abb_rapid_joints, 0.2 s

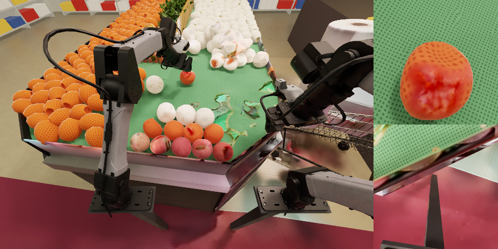R joints 10 58 59 -80 0 -1, 169 -242 135, 19 4 -98, 19 -98 -1, 94. L joints -16 133 125 -44 10 10, 570 83 113, 54 -33 -78, -50 -87 2, 93. Camera -121 36 511, 63 4 -78, 1 -100 -4
T_ROB_R: MoveAbsJ [10.5,58.1,59.2,-79.6,0.0,-0.9], vmax, fine, tool0;
T_ROB_R: g_MoveTo 93.7;
T_ROB_L: MoveAbsJ [-16.2,133.1,125.3,-43.8,9.7,9.8], vmax, fine, tool0;
T_ROB_L: g_MoveTo 92.8;

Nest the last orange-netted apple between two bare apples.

T_ROB_R: g_MoveTo 94.0;
T_ROB_L: MoveAbsJ [-16.5,134.2,125.7,-43.2,9.8,9.6], vmax, fine, tool0;
T_ROB_L: g_MoveTo 94.0;
